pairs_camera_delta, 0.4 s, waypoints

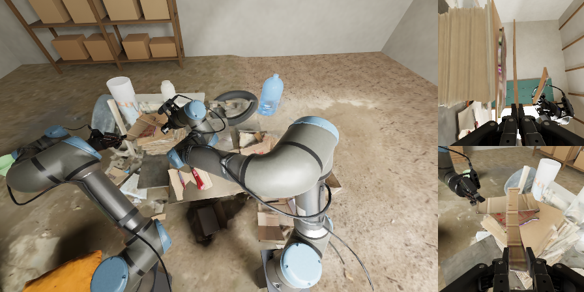R -273 -101 895, -62 10 78, 50 -72 49, 28. L -533 -50 987, 95 -29 14, -6 -59 -80, 4. Camera 897, -2 -65 -76

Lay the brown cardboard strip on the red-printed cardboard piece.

R: rotation rx=+0.0 ry=+0.1 rz=+0.0 grip=-28 | L: position x=+3 y=+11 z=+14 rotation rx=+0.0 ry=-0.2 rz=-0.3 grip=+26
